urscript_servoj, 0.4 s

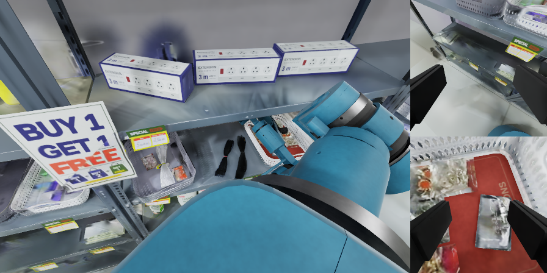R joints 113 -73 101 81 -25 -124 -74, 187 -776 61, -44 -41 -80, -69 73 1, 60. L joints -98 -63 166 -123 36 87 -76, 487 300 117, 78 0 -62, 0 -100 0, 72. Torso joints 414. Base. Head -49 46. Camera 40 -44 772, 46 -52 -72, -75 -66 0
servoj([1.9695, -1.2693, 1.7631, 1.4213, -0.4408, -2.1587, -1.2855]) # right
rq_move(44) # right
servoj([-1.7137, -1.0922, 2.8907, -2.1531, 0.6214, 1.5102, -1.3339]) # left
rq_move(0) # left
set_torso([0.414])
set_base([0.000, 0.000, 0.0000])
set_head([-0.8547, 0.7982])

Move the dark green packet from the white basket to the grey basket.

servoj([1.9758, -1.2586, 1.7474, 1.4189, -0.4415, -2.1527, -1.3009]) # right
rq_move(63) # right
set_base([0.000, 0.000, 0.0004])
set_head([-0.8523, 0.7979])
